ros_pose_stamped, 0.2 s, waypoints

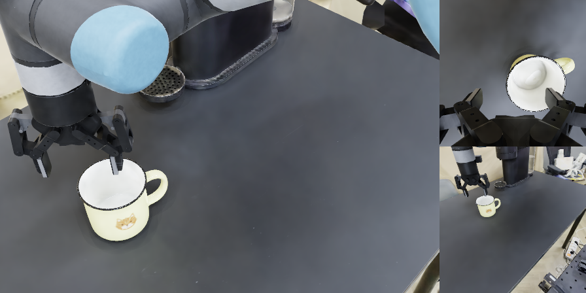R 644 213 118, -2 0 -100, -66 -75 1, 85. Camera 175 400 642, 51 -48 -72, -69 -73 0
pose: {position: {x: 0.6439, y: 0.2128, z: 0.1184}, orientation: {x: 0.937, y: -0.350, z: -0.007, w: 0.002}}
gripper: {position: 0.0848}

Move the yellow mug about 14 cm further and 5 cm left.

pose: {position: {x: 0.6454, y: 0.2129, z: 0.1482}, orientation: {x: 0.937, y: -0.350, z: -0.004, w: 0.000}}
gripper: {position: 0.0850}
